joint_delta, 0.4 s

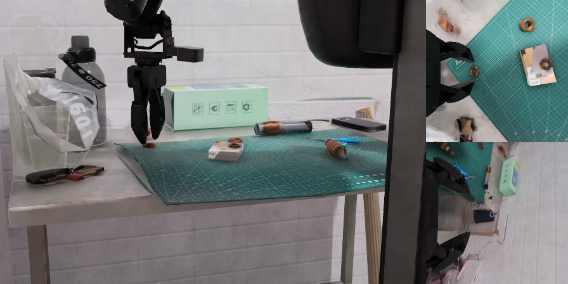R joints 20 -7 -29 -154 18 71 59, 369 -343 179, 78 20 -59, 24 -97 0, 92. L joints -114 54 -149 -105 5 6 -45, 404 313 30, 0 -1 -100, -78 63 -1, 50. Camera -821 527 292, 94 -28 -22, -28 -96 0

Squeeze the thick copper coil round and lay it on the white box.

L509487491536455424516501
